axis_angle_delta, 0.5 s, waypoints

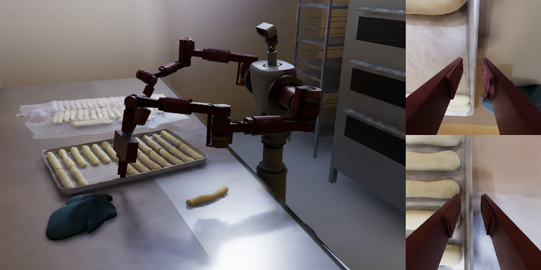R 713 -211 51, 48 11 -87, 29 -96 4, 26. L 764 283 52, 19 6 -98, -28 96 0, 24. Base. Camera 765 1853 777, -20 -92 -34, -98 21 0

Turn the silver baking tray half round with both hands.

right position: 0.0 0.0 -1.7; rotation: 0.68 0.19 -0.71 0.1; gripper: 2.5
left position: 0.0 0.0 -1.6; gripper: 2.4
base: 0.0 0.0 0.0
